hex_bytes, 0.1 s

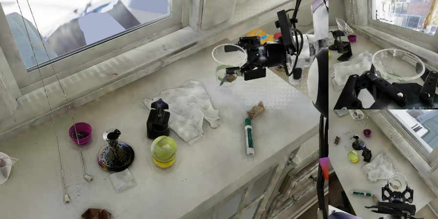R 173 640 766, -97 21 7, 6 -6 100, 88. Camera 744, 0 74 67, 100 0 0

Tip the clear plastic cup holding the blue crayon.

7ED7FB7F88CC7FE7D4008
